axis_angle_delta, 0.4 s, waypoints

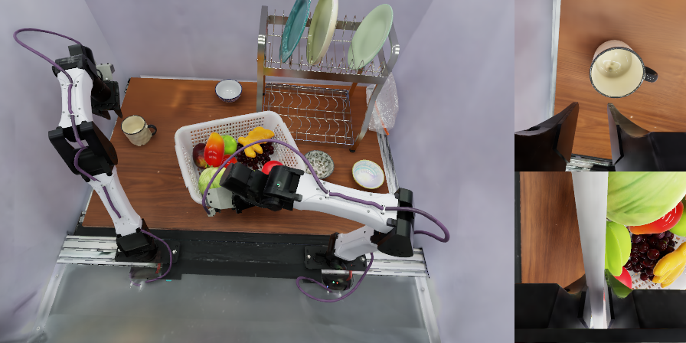R 153 -21 205, 37 36 -86, 84 27 47, 12. L 435 469 167, 32 11 -94, 22 -98 -4, 35. Camera -158 -35 916, 46 0 -89, 3 -100 2

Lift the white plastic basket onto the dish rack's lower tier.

right position: 1.1 -8.3 -1.5; rotation: -0.55 -0.05 -0.84 12.6; gripper: 0.0
left position: -0.1 0.0 -0.2; rotation: -0.35 0.84 -0.41 0.4
